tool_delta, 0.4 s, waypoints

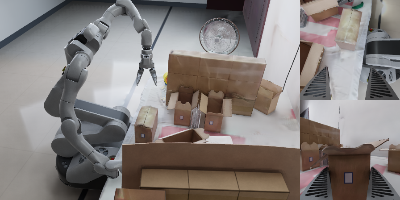R 103 1189 1213, 92 0 40, 40 0 -92, 117. L -23 1035 1700, 0 95 -31, -100 0 2, 119. Camera 1286, 0 56 83, 100 0 0

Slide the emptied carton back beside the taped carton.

R500455528515501500460 L500500500500500500501
